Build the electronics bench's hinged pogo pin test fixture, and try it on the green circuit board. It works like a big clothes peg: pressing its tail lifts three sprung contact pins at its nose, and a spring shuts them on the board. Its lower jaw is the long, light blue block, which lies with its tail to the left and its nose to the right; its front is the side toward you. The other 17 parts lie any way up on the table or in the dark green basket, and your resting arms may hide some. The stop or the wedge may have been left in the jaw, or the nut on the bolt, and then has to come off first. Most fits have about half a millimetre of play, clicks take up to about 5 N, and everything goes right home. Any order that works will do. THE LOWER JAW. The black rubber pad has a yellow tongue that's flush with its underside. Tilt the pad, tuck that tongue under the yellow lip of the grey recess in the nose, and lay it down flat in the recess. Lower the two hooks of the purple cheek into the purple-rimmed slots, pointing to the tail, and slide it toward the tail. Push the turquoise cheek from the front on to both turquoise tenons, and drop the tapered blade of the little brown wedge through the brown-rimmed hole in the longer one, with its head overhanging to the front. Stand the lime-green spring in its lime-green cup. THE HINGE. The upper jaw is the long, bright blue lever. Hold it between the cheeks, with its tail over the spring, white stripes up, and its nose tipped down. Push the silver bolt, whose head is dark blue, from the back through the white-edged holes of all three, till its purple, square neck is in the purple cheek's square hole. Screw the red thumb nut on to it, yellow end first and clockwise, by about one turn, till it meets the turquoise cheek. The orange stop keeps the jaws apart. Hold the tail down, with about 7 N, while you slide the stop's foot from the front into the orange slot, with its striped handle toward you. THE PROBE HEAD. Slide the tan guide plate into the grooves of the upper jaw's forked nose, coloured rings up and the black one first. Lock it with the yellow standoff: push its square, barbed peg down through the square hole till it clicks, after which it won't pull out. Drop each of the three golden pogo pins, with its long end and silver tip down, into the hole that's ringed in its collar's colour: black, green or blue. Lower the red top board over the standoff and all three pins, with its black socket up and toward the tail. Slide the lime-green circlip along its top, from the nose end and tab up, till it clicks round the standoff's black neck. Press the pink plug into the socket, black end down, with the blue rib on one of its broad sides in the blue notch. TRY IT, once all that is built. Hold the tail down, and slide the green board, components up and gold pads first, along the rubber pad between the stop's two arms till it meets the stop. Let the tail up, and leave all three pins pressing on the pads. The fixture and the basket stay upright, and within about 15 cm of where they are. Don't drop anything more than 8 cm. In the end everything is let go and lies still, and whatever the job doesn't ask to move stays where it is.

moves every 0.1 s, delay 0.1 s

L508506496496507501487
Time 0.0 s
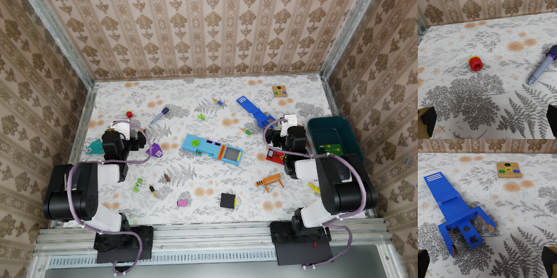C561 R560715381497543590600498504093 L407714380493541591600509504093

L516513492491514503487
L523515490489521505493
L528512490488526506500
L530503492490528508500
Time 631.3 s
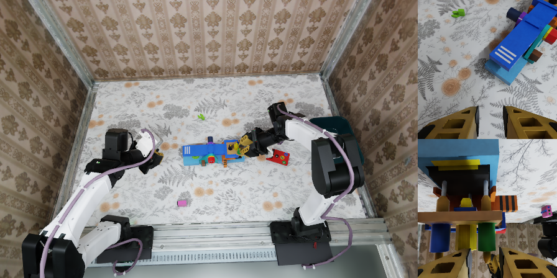C561 R518713354423563496505500400022 L445701347554567551569500428021

R507496496498500500500
R514491493496500500500
R518486497498500500500
R521481503500501500500
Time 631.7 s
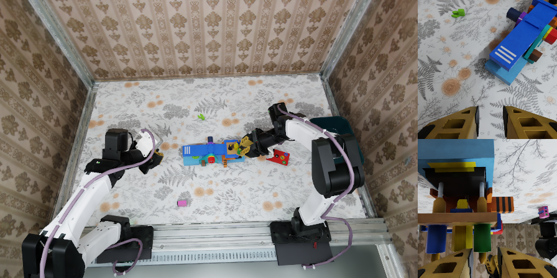C561 R520713353423564494506498400022 L445701347554567551569500428021

R515481506
R508485503
R504489499
R503490499
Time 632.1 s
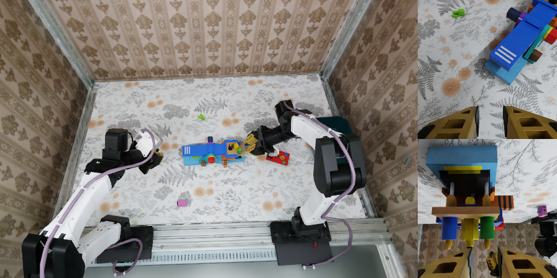C561 R523711354423564495506500400022 L445701347554567551569500428021

R503490501
R502490501
R502491502
R501493501
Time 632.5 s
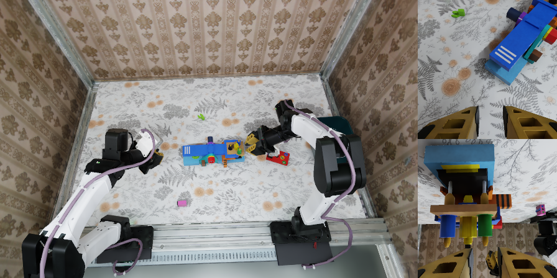C561 R523710354423564495505499400022 L445701347554567551569500428021

R501494501
R500495500
R499496500
R499497500
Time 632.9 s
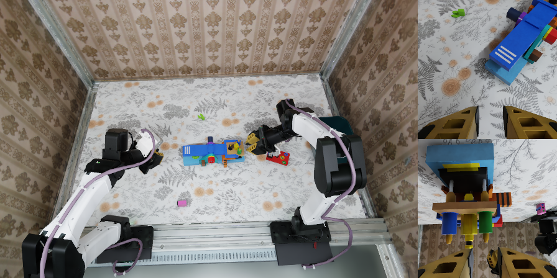C561 R524709354423564496505499400022 L445701347554567551569500428021

R499498500
hold
hold
hold
R508502493500495494522
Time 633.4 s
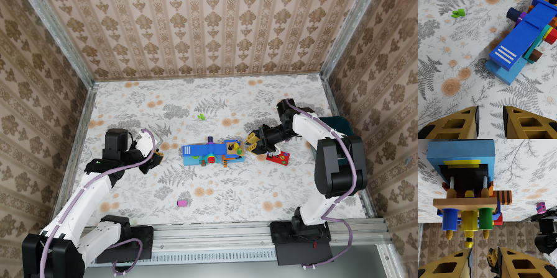C561 R524708354423564496505499400022 L445701347554567551569500428021

R517503486500490487522
R522502489503485483512
R525503493507483481500
R525506496508481480500
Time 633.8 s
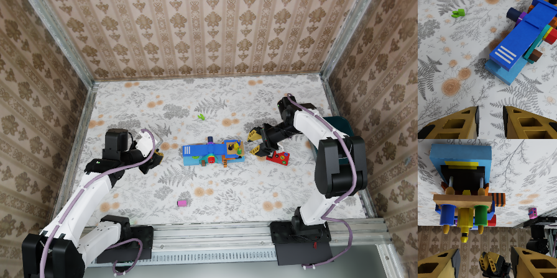C561 R527706354430571493515505401043 L445701347554567551569500428021

R526511497508480480500
R526513498508479479500
R525517499508479479500
R525520499508479478500
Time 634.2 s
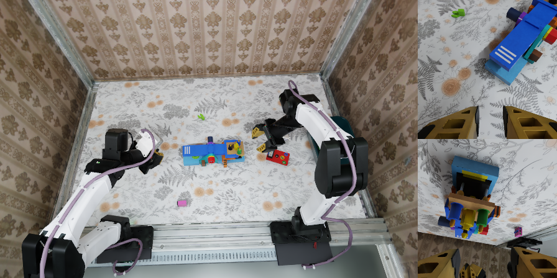C561 R533704355442581493533516407043 L445701347554567551569500428021

R525522500508479478500
R525522502508480478500
R524521504508479478500
R522521505509479477500
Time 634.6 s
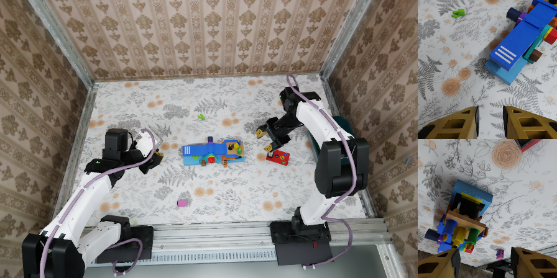C561 R539706356457590495551519416043 L445701347554567551569500428021

R522522507510479477500
R521522509511479477500
R522523511512479477500
R521524511513480477500
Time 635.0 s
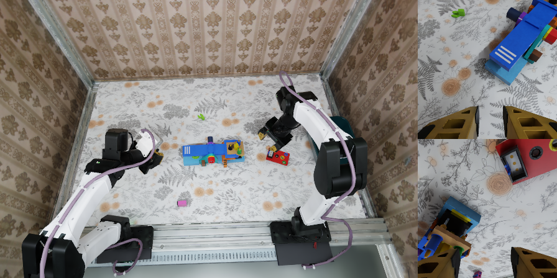C561 R544710358474597498570517431043 L445701347554567551569500428021

R521525510513480477500
R520522511514480478500
R519519513516480478500
R516518509514482481500
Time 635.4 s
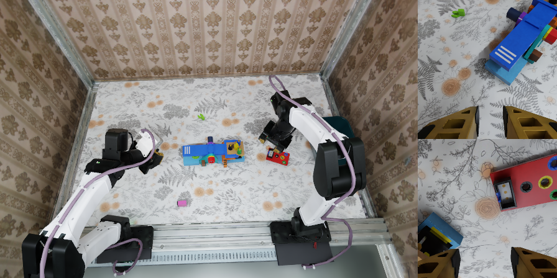C561 R547716358488599503582512444043 L445701347554567551569500428021

R513517505511484483500
R510514505508488486500
R509513507508489487500
R509512508508490487500
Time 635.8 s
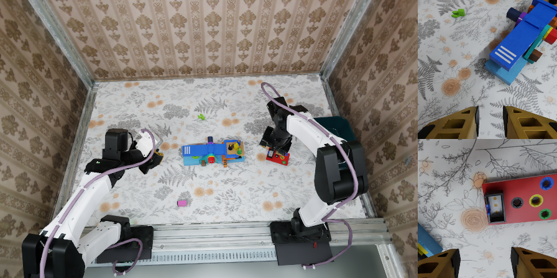C561 R549719357496600508589507455043 L445701347554567551569500428021

R508511507508491489500
R508510506507493490500
R507510505506494491500
R507510504505495491500
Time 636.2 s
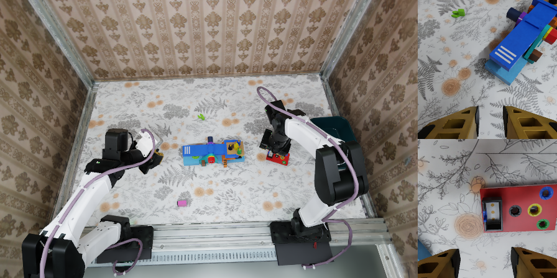C561 R550722357500599511592505461043 L445701347554567551569500428021

R506510503504495492500
R506507504504496492500
R506505505504497493500
R505505505504498493500
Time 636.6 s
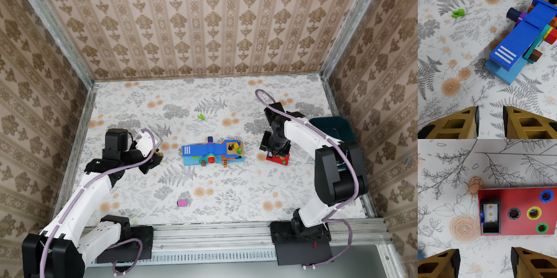C561 R550723357501599511593503464043 L445701347554567551569500428021

R505505504503498493500
R505505504503498494500
R505504503503499495500
R505503503502500496500
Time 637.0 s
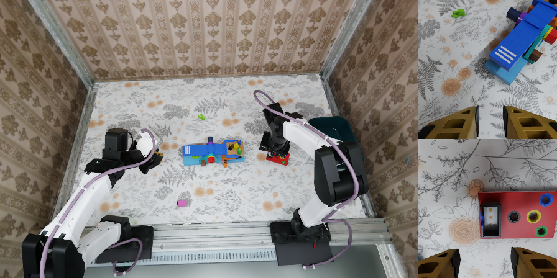C561 R550724357504599513594501465043 L445701347554567551569500428021

R503501502
R501500502
hold
hold
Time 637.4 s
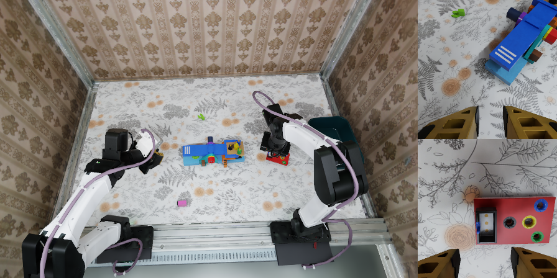C561 R551724358506599515594499465043 L445701347554567551569500428021

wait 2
R500508504502499501500
R500513508505499502500
R500516509506499502500
R501516507504500501500
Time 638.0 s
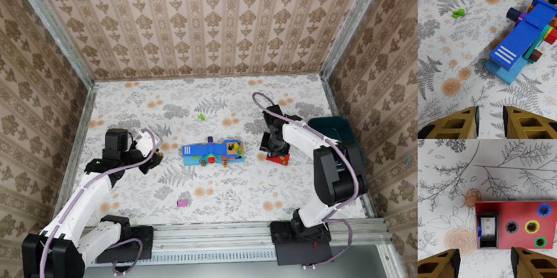C561 R551727359506598518594501466043 L445701347554567551569500428021

R501514506502500501500
R502514504
R503513501
R503515499497500500500
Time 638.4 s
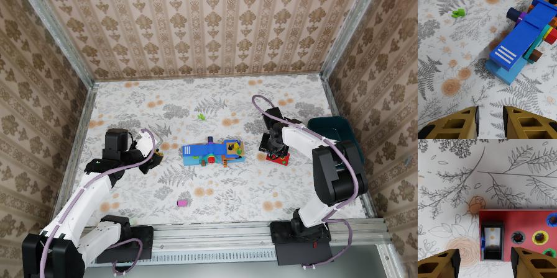C561 R551729360505598521594503467043 L445701347554567551569500428021

R503515498496500500500
R503517498496500500500
R503515497497501500500
R503513497497501500500
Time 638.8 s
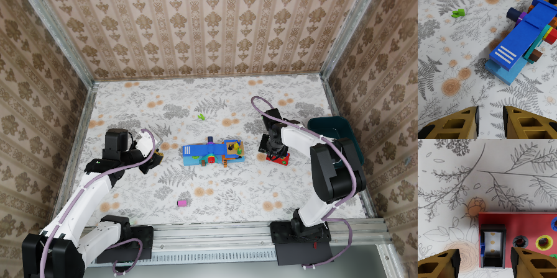C561 R551731360505598520594502467043 L445701347554567551569500428021

R504512497497501500500
R503511498497501500500
R503511498497501500500
R504510497497501500500
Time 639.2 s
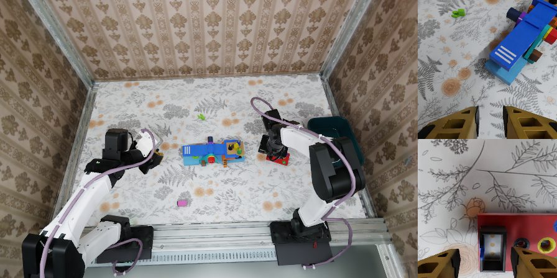C561 R551732360505598520594502467043 L445701347554567551569500428021

R504509497497501500500
R504509497497501500500
R504509497497501500500
R503508497
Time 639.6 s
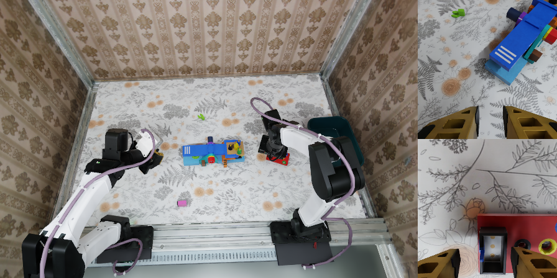C561 R551733360505598519594501467043 L445701347554567551569500428021

R502505498
hold
hold
hold
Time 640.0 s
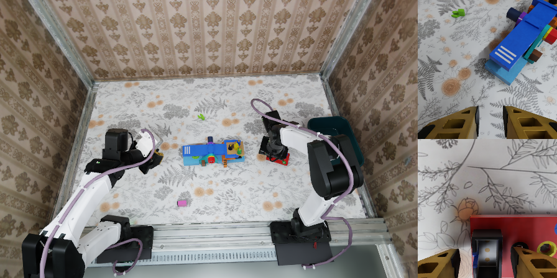C561 R552734360506598518594501466043 L445701347554567551569500428021

R500500499500500501464
R499500499500500501464
R499500499499500501482
R499500499499500501488
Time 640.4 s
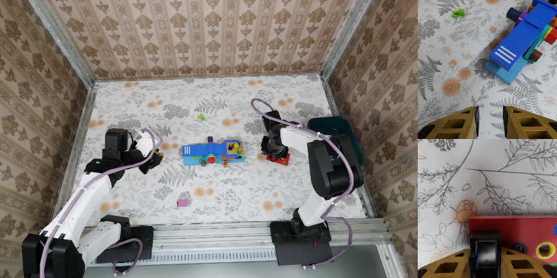C561 R552734360506598518594500466021 L445701347554567551569500428021

R499500499499500501488
R499500499499500501488
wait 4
R499490488495499499490
R499481477489498498490
R489466479490496498490
R479453487495494498490
R468445498501492498490
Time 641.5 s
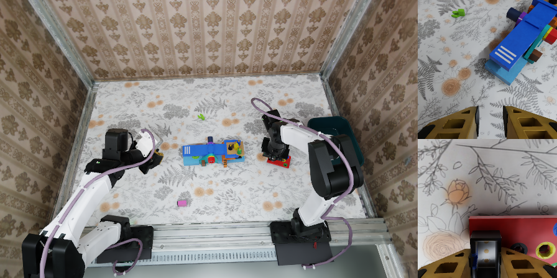C561 R551730355507599508595496469021 L445701347554567551569500428021

R462443502504492499490
R463447501504494499490
R466452499503496499490
R469457498503497499490
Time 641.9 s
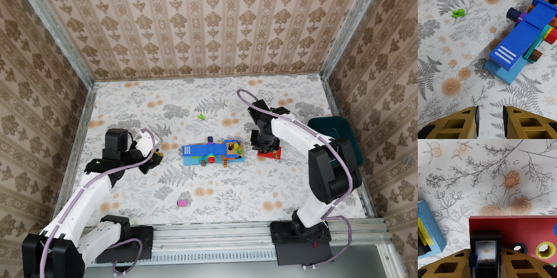C561 R537716358504599513598499480021 L445701347554567551569500428021

R470462498503497498490
R474469497502498498490
R476475498501498498490
R481481497500499497490
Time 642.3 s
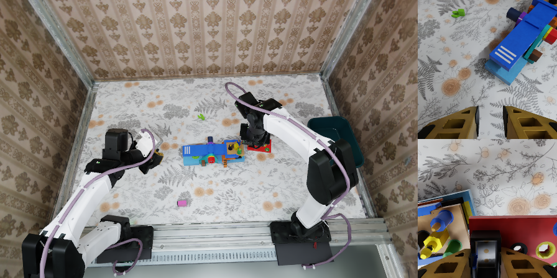C561 R527707359500599516599502486021 L445701347554567551569500428021

R483483497500499497490
R483483495500499496490
R483483495500499496490
R480483496501498496490
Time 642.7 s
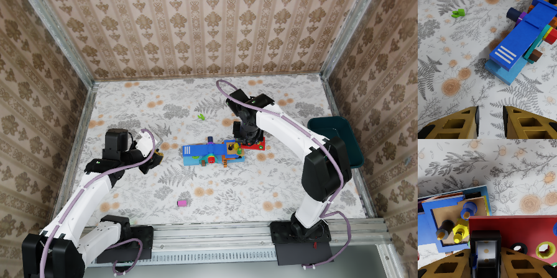C561 R521703358500599514600501490021 L445701347554567551569500428021

R478482497501498496490
R472482500502496498490
R467482503504495499490
R476487501504497498490
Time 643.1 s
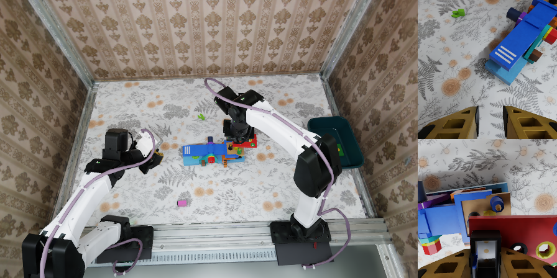C561 R511699359499599515600502496021 L445701347554567551569500428021

R478491501504497499490
R480494503504498499490
R483494504504498499490
R485497503505499499490
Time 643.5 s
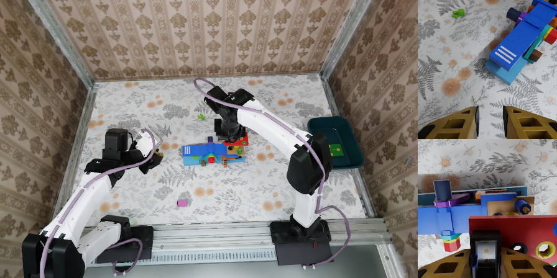C561 R505699360497599516600503501021 L445701347554567551569500428021

R488501502505499499490
R492504502504500499490
R496508500503500498490
R499510499502501497490
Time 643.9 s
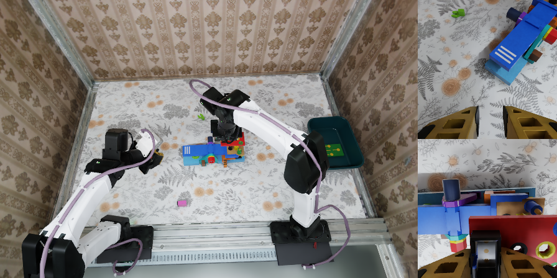C561 R503701359497599516600503503021 L445701347554567551569500428021

R499507499502501497490
R497505501503501498490
R497506501504501498490
R497506501504501498490
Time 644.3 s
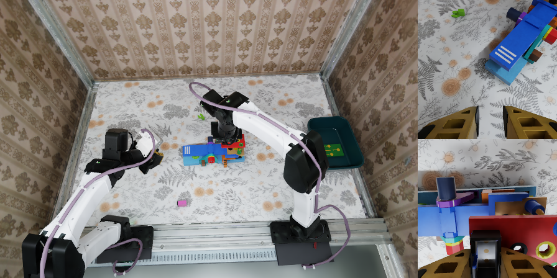C561 R504703359498599515600502503021 L445701347554567551569500428021

R498506500503501498490
R497505501503501498490
R498504500503501498490
R498503500503500498490
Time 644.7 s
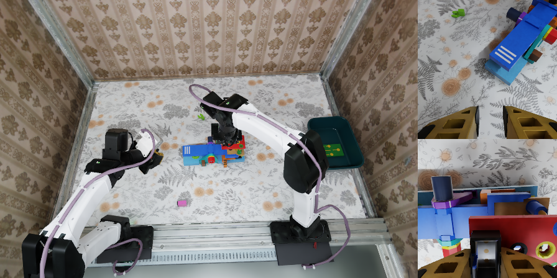C561 R504705359498599514600501503021 L445701347554567551569500428021

R498501500503501498490
R497500501504501498490
R497499501504501498490
R497499501504501498490
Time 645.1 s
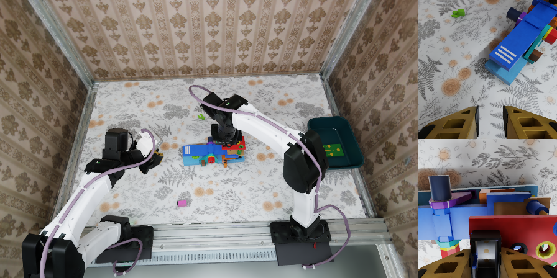C561 R504706359498599514600501503021 L445701347554567551569500428021

R498499501503501498490
hold
R501500502
R501500501
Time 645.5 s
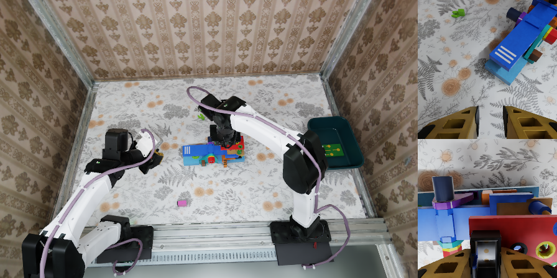C561 R503705359500599517600500502021 L445701347554567551569500428021

hold
hold
hold
R500502500
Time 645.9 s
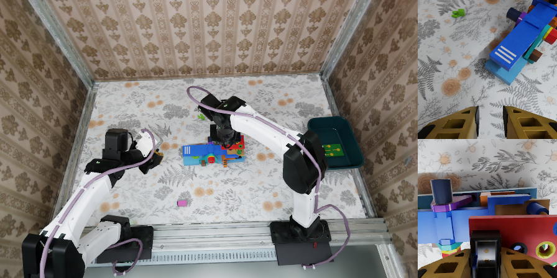C561 R503705359500598517600499502021 L445701347554567551569500428021

R499504500500498501490
R499503500
hold
R498500501
R498501502501499502490
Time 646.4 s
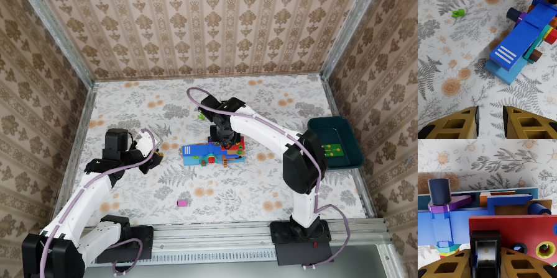C561 R503707359500598518600499502021 L445701347554567551569500428021

R498502501
R499502500
R499501500
R499501500
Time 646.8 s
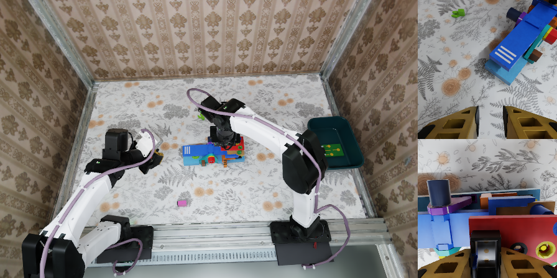C561 R503708359500598518600500502021 L445701347554567551569500428021

R499501500500499501490
R499501500
hold
hold
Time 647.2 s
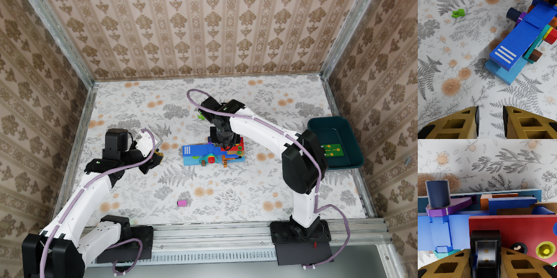C561 R503709359500598518600500502021 L445701347554567551569500428021

hold
hold
hold
hold
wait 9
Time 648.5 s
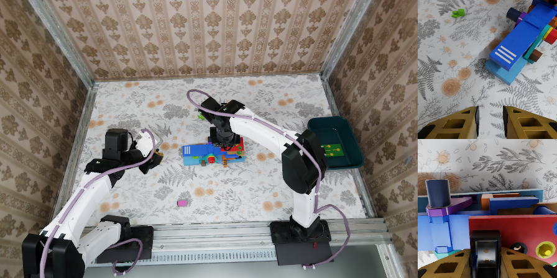C561 R503709359500598518600500502021 L445701347554567551569500428021

hold
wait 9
R500500500501499500508
R500502501503498501500
R500503500
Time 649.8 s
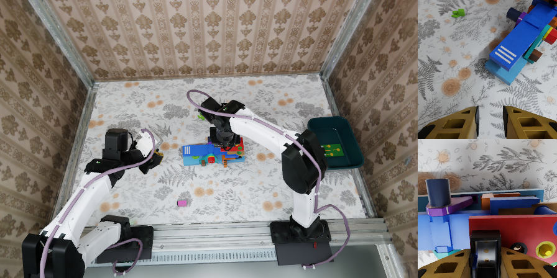C561 R503710359499598517600500503021 L445701347554567551569500428021

R500502501502499500500
R499502501
R500504499500500499500
R500504499
